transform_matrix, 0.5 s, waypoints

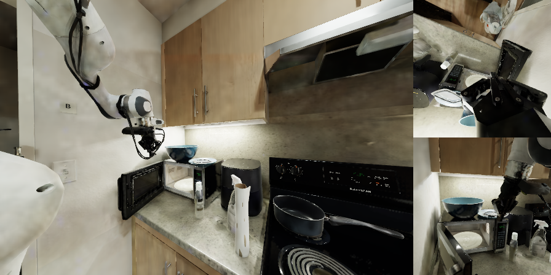R 502 248 389, 27 10 -96, -20 98 4, 4. Camera 10 -298 483, 92 38 0, 38 -92 -2
matrix: -0.943 -0.198 0.266 0.502 -0.178 0.979 0.098 0.248 -0.280 0.045 -0.959 0.389; gripper: 0.004

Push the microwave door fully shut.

matrix: -0.927 -0.217 0.306 0.522 -0.205 0.976 0.071 0.326 -0.315 0.003 -0.949 0.371; gripper: 0.000
